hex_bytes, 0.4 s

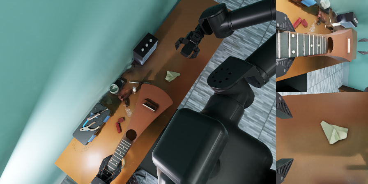R 288 898 442, -1 100 0, -80 0 60, 90. L -120 887 -183, 47 51 72, 84 0 -54, 51. Camera 1041, 0 98 21, 100 0 0

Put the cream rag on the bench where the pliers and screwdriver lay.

6EA8257B380280980523892A8179F88027FF803E92
